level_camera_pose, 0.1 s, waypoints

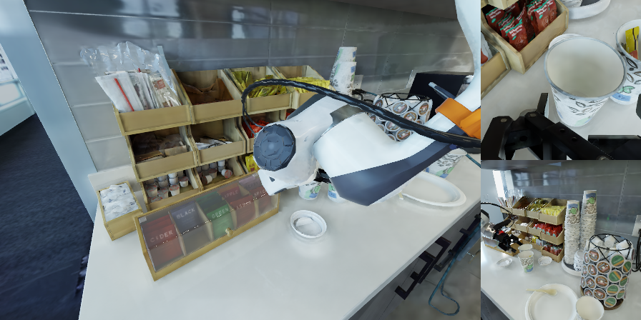R 203 314 482, 46 58 67, 83 -1 -56, 88. Camera 418, -1 47 88, 100 2 0
R551578371546558567583499444088

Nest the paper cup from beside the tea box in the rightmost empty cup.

R552583375546558568583499444088
